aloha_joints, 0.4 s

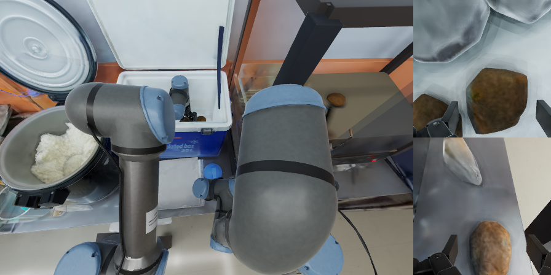R joints -14 -122 -145 -44 80 169, 209 -208 60, 0 -67 -74, -100 0 0, 76. L joints -98 -140 -90 -41 90 -164, 655 73 67, 0 0 -100, 43 90 0, 81. Camera 71 -1 942, 47 -5 -88, -5 -100 3
[-1.717, -2.436, -1.563, -0.714, 1.571, -2.862, 0.93, -0.253, -2.126, -2.537, -0.771, 1.397, 2.941, 0.87]

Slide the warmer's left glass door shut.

[-1.717, -2.436, -1.563, -0.714, 1.571, -2.862, 0.93, -0.303, -1.862, -2.692, -0.714, 1.442, 3.000, 0.87]
